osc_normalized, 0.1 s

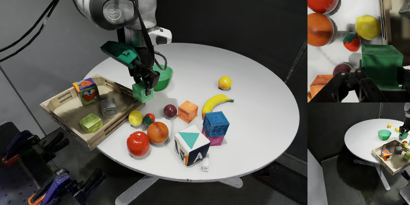R 547 -97 127, -2 2 -100, 14 99 2, 48. Camera 190 -448 487, 58 50 -65, 63 -77 -3

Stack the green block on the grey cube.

[-0.041, 0.063, -0.011, -0.001, 0.000, -0.064, 0.83]
